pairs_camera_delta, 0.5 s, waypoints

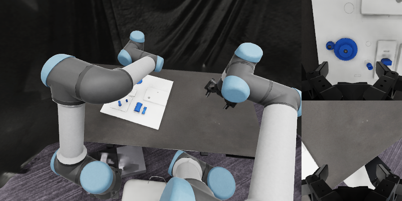R 301 3 778, -4 54 84, 72 60 -35, 85. L -98 -177 1123, -10 54 84, -28 79 -54, 85. Camera 963, 3 -52 -85

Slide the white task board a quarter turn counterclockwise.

R: position x=+0 y=+0 z=+0 | L: position x=-40 y=-60 z=+42 rotation rx=-5.6 ry=+17.8 rz=+29.8 grip=+1
